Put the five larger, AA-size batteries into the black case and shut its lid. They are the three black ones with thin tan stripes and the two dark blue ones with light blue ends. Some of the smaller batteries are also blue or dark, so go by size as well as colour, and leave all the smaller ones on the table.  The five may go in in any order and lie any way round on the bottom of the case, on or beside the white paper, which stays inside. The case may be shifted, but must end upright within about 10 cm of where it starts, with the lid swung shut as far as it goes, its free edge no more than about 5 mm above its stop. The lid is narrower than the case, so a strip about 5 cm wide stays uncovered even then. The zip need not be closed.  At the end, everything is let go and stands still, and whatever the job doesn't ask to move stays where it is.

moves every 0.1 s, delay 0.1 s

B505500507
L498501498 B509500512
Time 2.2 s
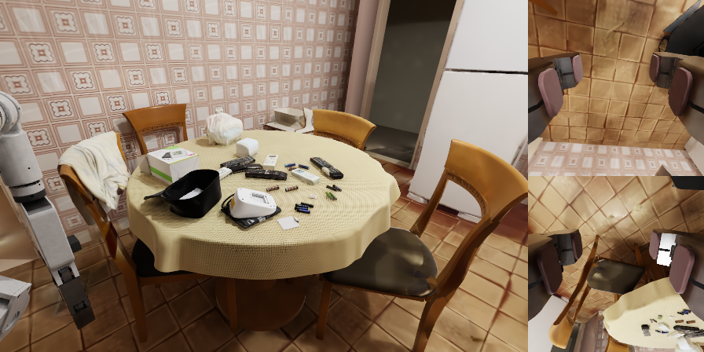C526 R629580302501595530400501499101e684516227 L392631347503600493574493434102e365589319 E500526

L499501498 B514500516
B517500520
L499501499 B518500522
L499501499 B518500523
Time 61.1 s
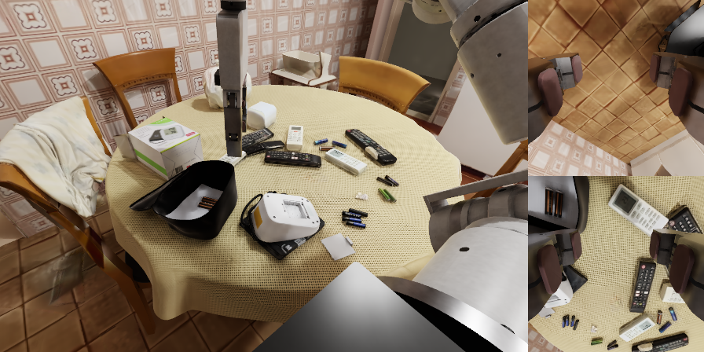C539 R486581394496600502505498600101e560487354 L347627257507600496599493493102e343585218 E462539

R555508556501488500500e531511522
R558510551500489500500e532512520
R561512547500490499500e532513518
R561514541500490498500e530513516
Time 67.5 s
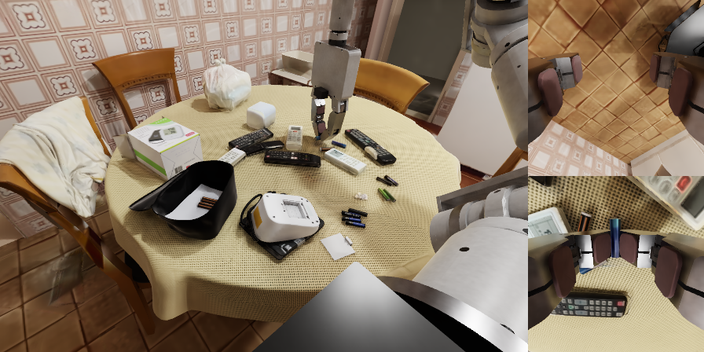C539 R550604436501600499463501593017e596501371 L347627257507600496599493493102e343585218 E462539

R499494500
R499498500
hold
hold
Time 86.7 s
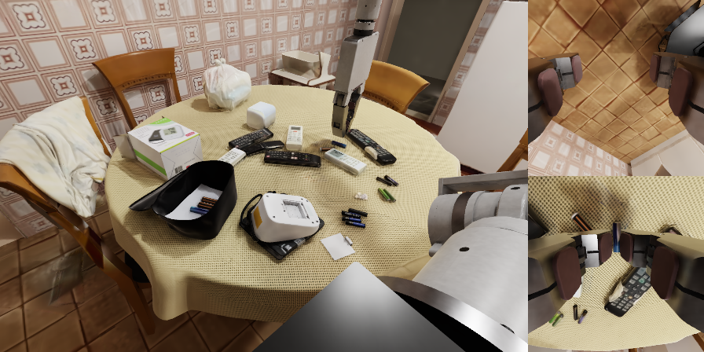C539 R562598431500600500563500577029e599490357 L347627257507600496599493493102e343585218 E462539

R500509499
R500512500500499500500
R501509500500499500507
R500508500
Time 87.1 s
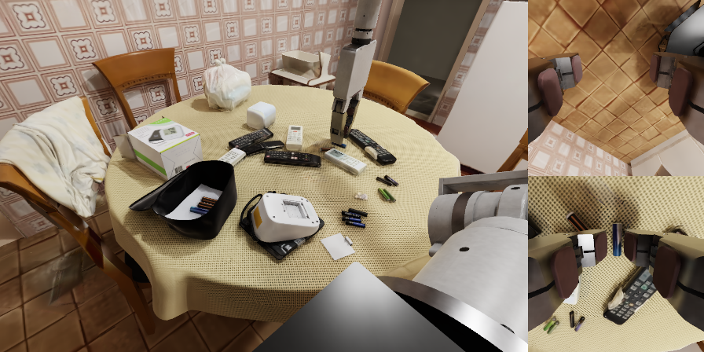C539 R562603431500600500563500578034e600490358 L347627257507600496599493493102e343585218 E462539

R500510500
R500508499
R501506499499500500509
R500506500
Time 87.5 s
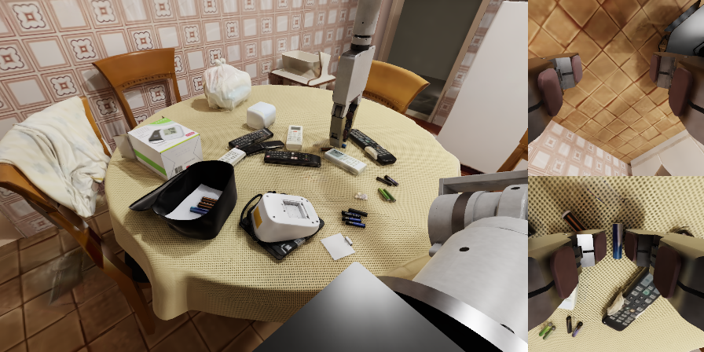C539 R563606431500600500563500578034e601491358 L347627257507600496599493493102e343585218 E462539

R500505500
R500503500500500500507
R500502500
R500502500
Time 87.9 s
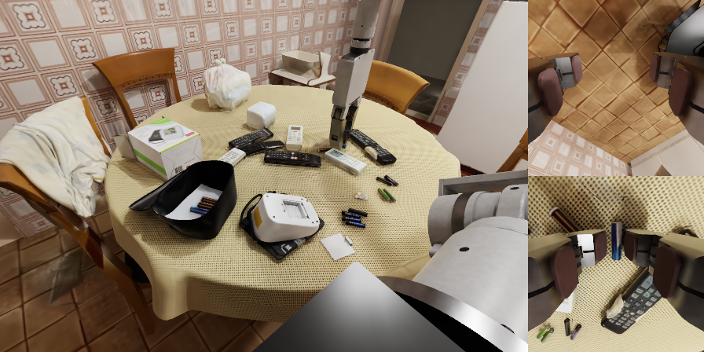C539 R563608431500600500563500578034e601491359 L347627257507600496599493493102e343585218 E462539

R501501500500500500506
R500501500500500500507
R500501500500500500485
R500500500500500500488
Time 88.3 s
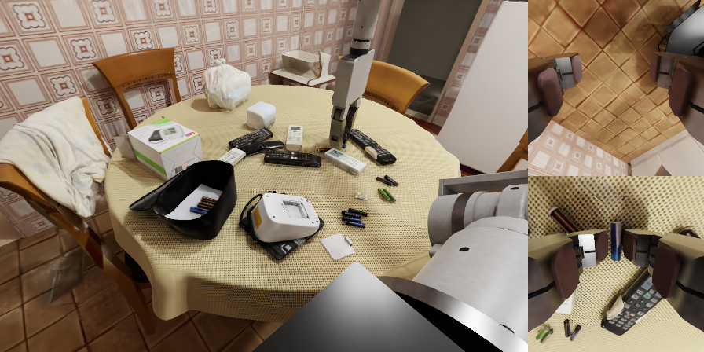C539 R563608431500600500563500578025e601492359 L347627257507600496599493493102e343585218 E462539

hold
hold
hold
hold
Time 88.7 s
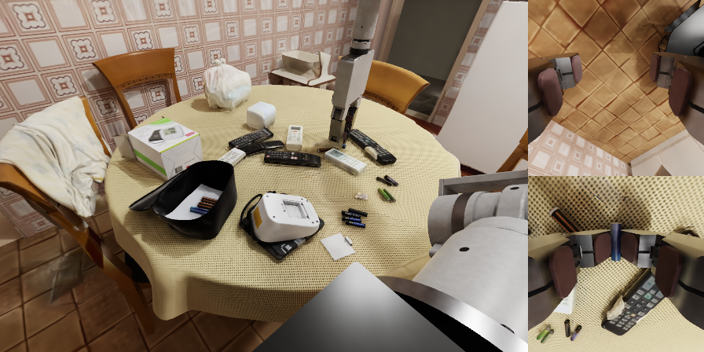C539 R563608431500600500563500578017e601492359 L347627257507600496599493493102e343585218 E462539

R500500500500500500508
hold
hold
hold
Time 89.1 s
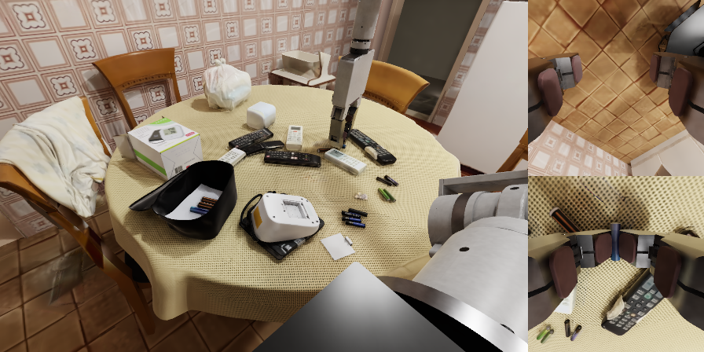C539 R563608431500600500563500578016e601492359 L347627257507600496599493493102e343585218 E462539

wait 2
R500499500
R500498500
R500497501
R500496500
R500493500
R500490500
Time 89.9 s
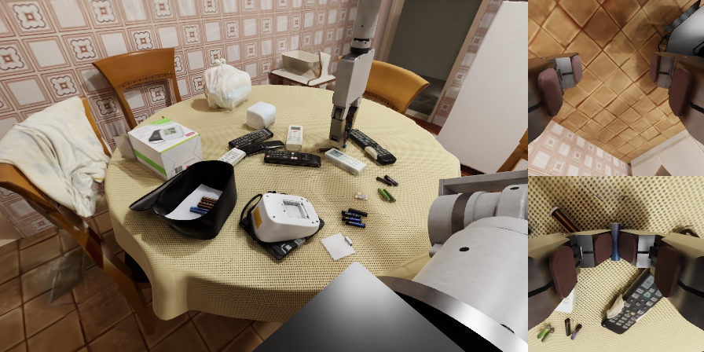C539 R563608431500600499563500578016e601491359 L347627257507600496599493493102e343585218 E462539

R500489501
R500489501
R500489500
R500489500
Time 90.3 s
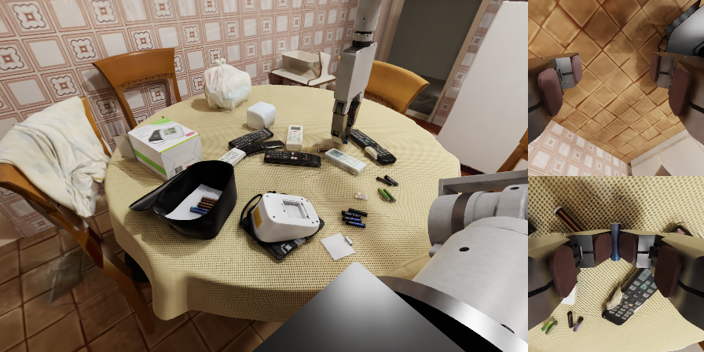C539 R564603431501600499564500577016e600491358 L347627257507600496599493493102e343585218 E462539

R500493501
R499498501
hold
hold
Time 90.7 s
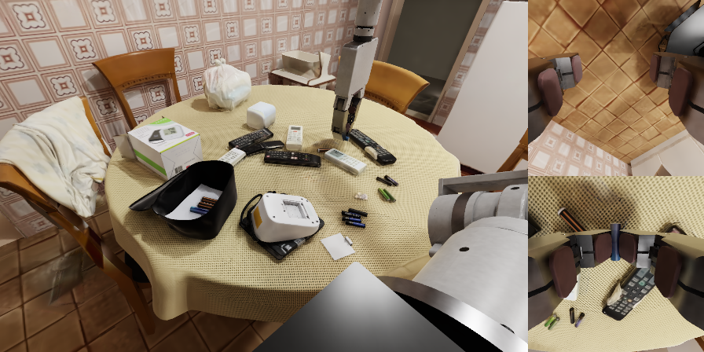C539 R564601431500600500564500577016e599491358 L347627257507600496599493493102e343585218 E462539

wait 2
R491496499501499500500e496497498
R464485494502498500500e483492495
R429472485504496500500e466486492
R398465470505493500500e451483488
R378466449504490501500e440483483
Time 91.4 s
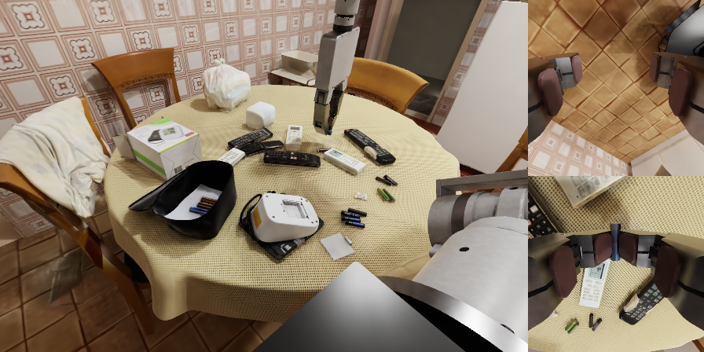C539 R542593427500600504560497580016e589487355 L347627257507600496599493493102e343585218 E462539

R370473425502488501500e433486479
R374482404500488500500e431490475
R387492389498488499500e433496473
R408501384497488498500e440500472
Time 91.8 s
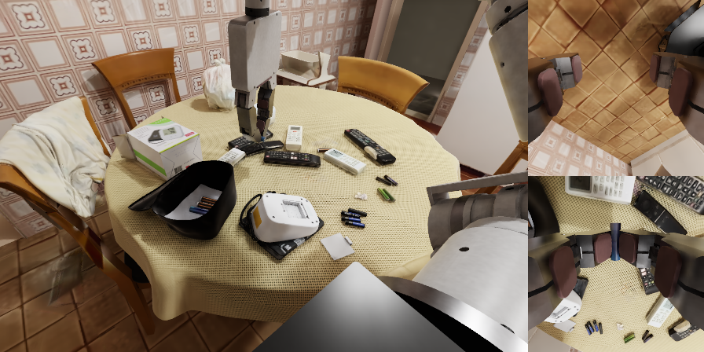C539 R490583393498600506547496588016e563481346 L347627256507600496599493493102e343585218 E462539

R432506391497489498500e451502473
R455508412497491498500e464503478
R477505446497495498500e478503486
R492503479e491501495
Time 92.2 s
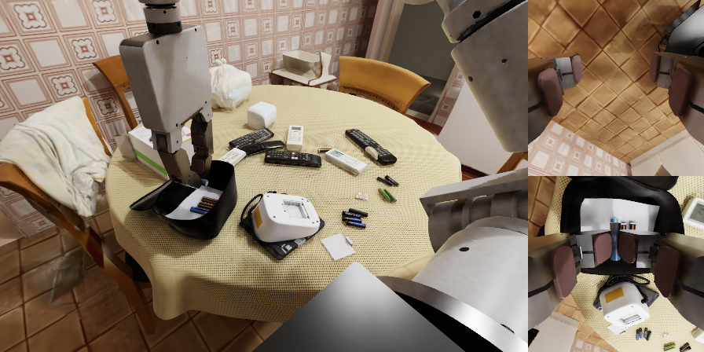C539 R464584354499600501534499594016e545482337 L347627256507600496599493493102e343585218 E462539

R498501497
hold
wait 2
R500506500
R500512500
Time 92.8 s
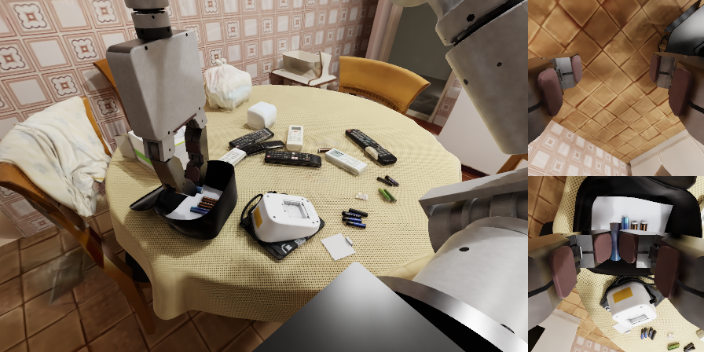C539 R463585349500600500533500594016e542483335 L347627256507600496599493493102e343585218 E462539

R501508500
R501508500
R500512500
R501514500
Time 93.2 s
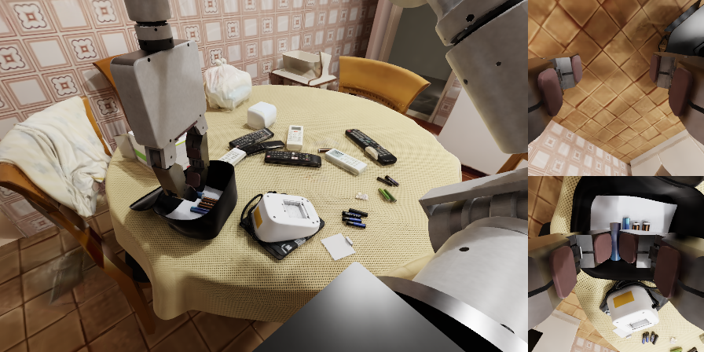C539 R463589349500600499533500594016e543483336 L347627256507600496599493493102e343585218 E462539

R501514500
R501514500
R501514500
R500514500
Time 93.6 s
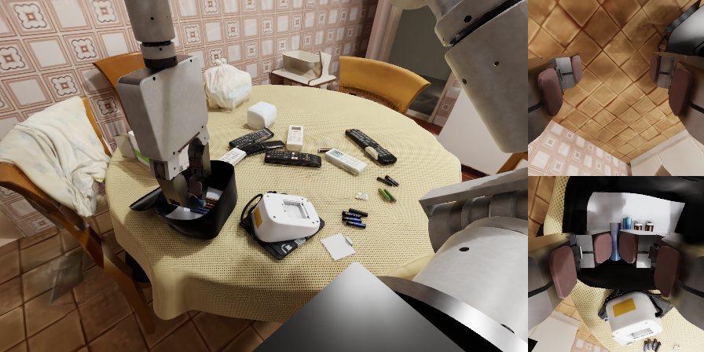C539 R463595349500600499533500594016e543483338 L347627256507600496599493493102e343585218 E462539

R500514499
R501514500
R501514500
R501510500
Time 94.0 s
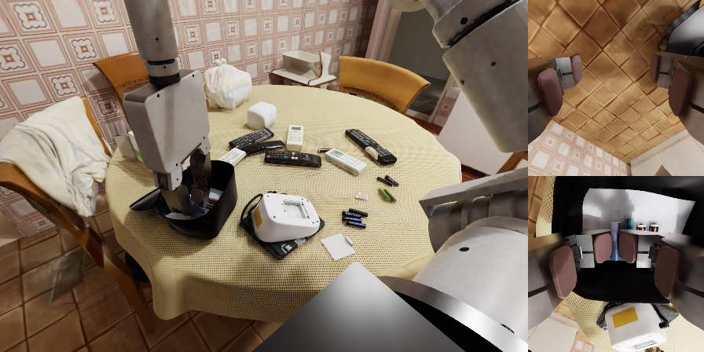C539 R463601349500600499533500594016e543484339 L347627256507600496599493493102e343585218 E462539

R501507500
R500503500500500500522
R500500499500500500522
R501494501500500500507
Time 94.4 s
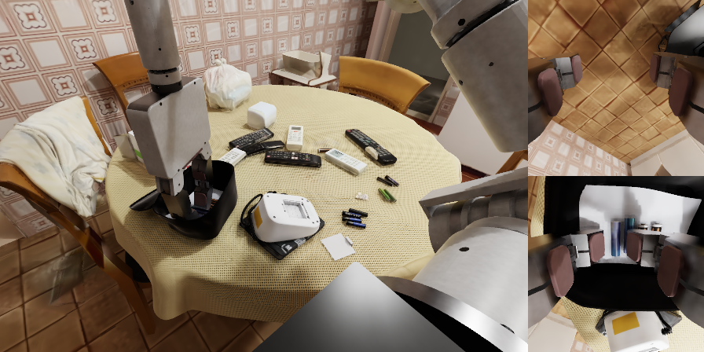C539 R463603349501600499533500594036e543484340 L347627256507600496599493493102e343585218 E462539

R501489502
R501486503
R501486503500500501506
R500492502
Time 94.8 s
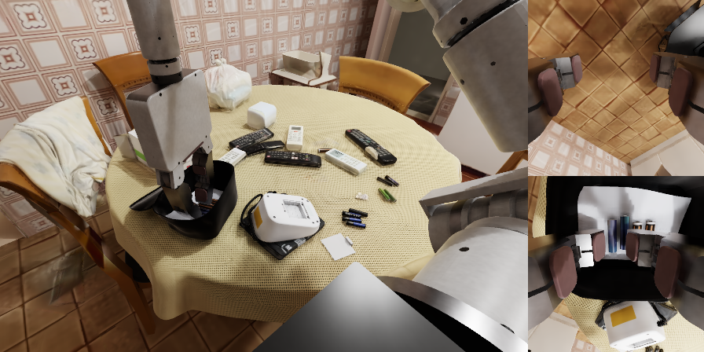C539 R464599350501600500534500594039e544484339 L347627256507600496599493493102e343585218 E462539

R500491502
R500488502500499500505
R500492502501500500511
R500492501500500500508
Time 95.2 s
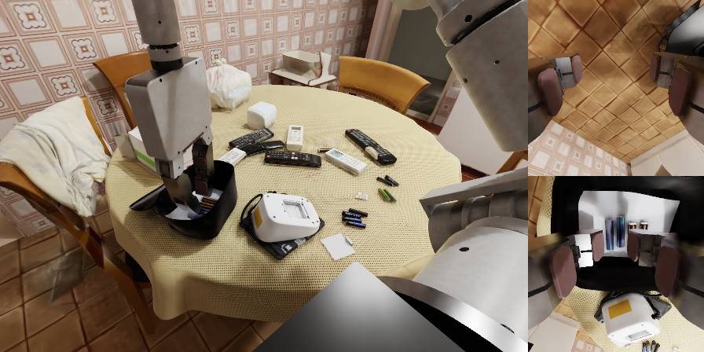C539 R464596351500600500534500594042e545483339 L347627256507600496599493493102e343585218 E462539

R501488502500500500509
R500492502
R500492502500499500513
R501488502500499500514
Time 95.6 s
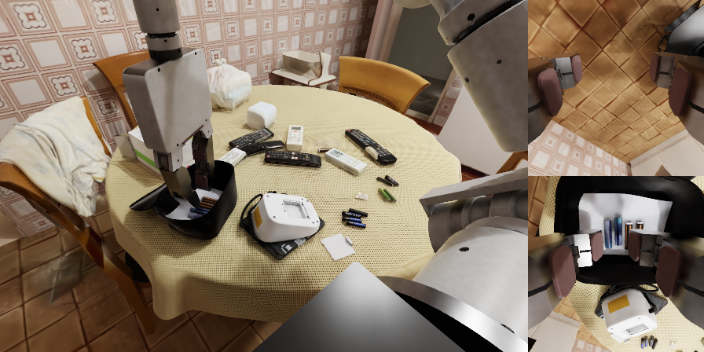C539 R464592352500600500535500594050e545483338 L347627256507600496599493493102e343585218 E462539

R500492501
R500492501500500500519
R500488502500499500513
R499492502
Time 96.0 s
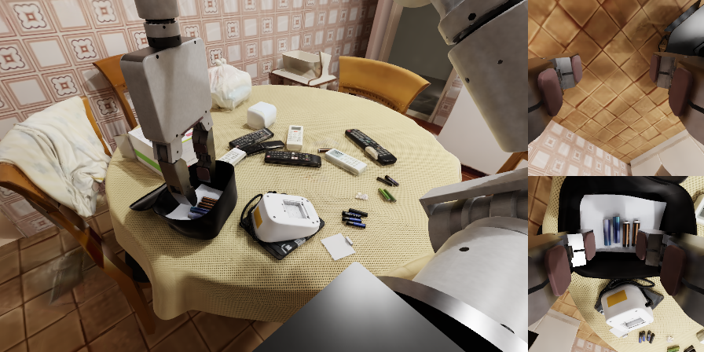C539 R464587353500600500535500594067e544483337 L347627256507600496599493493102e343585218 E462539

R500492500500500500537
R500488500500500500534
R499491500500500500511
R500497500
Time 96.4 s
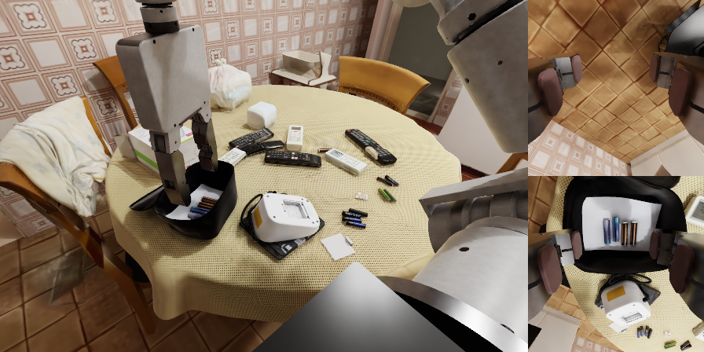C539 R464583353500600500535500594101e544482337 L347627256507600496599493493102e343585218 E462539

hold
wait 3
R502500504e501500501
R507499516501498500500e506499504
R515497531502497501500e513498508
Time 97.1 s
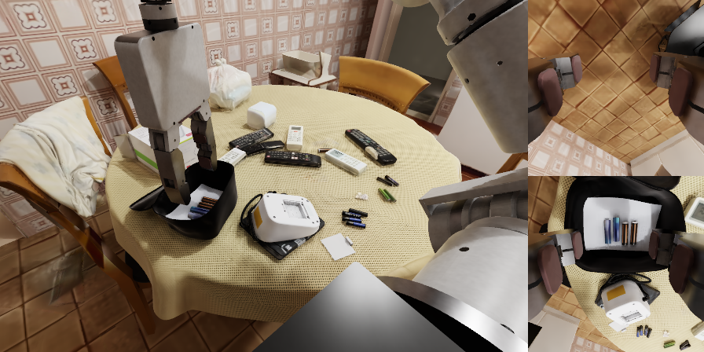C539 R465583354500600500533500594101e544482337 L347627256507600496599493493102e343585218 E462539

R524495545502497501500e520497512
R534494556502496500500e525498514
R543496563502495500500e530498516
R552498567502495501500e537498517
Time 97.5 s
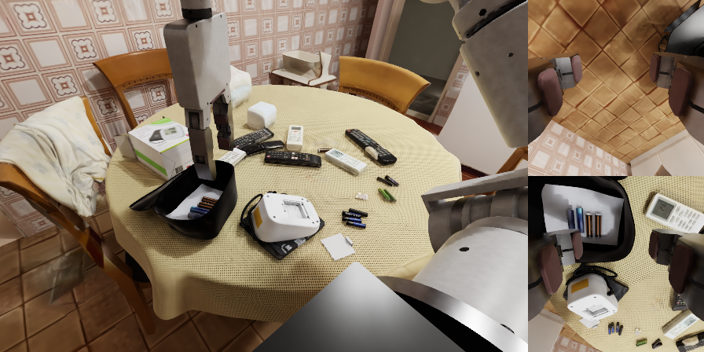C539 R476581374499600503526497596101e553482342 L347627256507600496599493493102e343585218 E462539

R561499567502495500500e541499517
R568502564501494499500e542502517
R572507559500494500500e544504516
R576511552500494500500e545505514
